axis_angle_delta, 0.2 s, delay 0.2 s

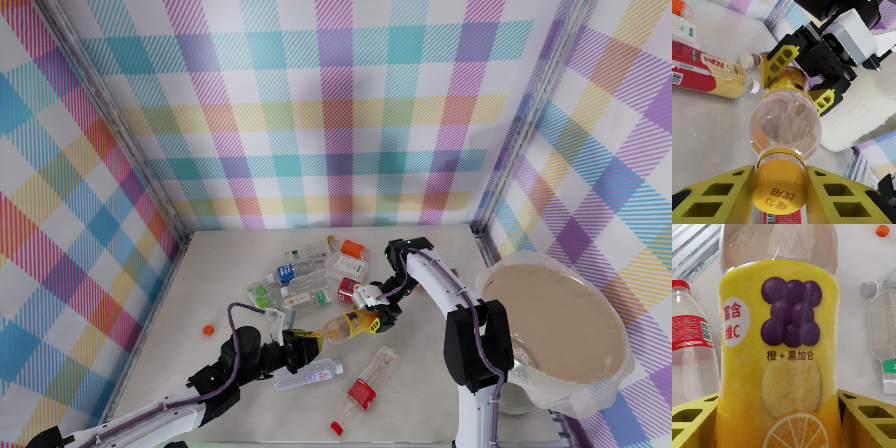R 314 -99 152, -31 66 -68, 87 48 7, 56. L 246 20 191, 50 -82 -29, -55 -56 63, 29. Camera -63 -51 888, 70 2 -71, 0 -100 -3

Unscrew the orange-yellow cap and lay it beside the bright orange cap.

right position: -0.2 0.3 0.2; rotation: 0.64 0.58 0.50 0.8; gripper: 1.5
left position: -1.4 1.9 0.8; rotation: -0.50 0.83 0.25 29.9; gripper: 0.0
